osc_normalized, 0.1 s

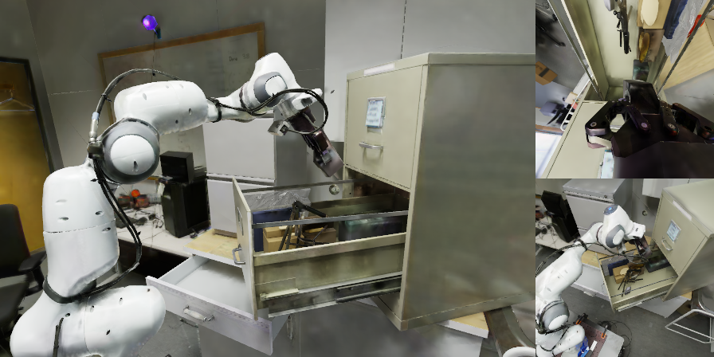R 640 -218 505, 34 -40 -85, 72 69 -3, 42. Camera -192 -533 662, 82 52 -25, 53 -85 -3

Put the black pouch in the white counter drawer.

[-0.009, 0.170, -0.016, 0.004, -0.022, -0.018, 0.96]
